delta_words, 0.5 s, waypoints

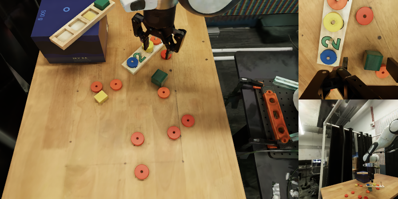R 25 462 391, 0 100 -2, 88 -1 -47, 62. Camera 554, 0 89 45, 100 0 0

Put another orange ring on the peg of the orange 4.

R right 23 down 20 near 90 tipaway 1 ccw 9 close 1
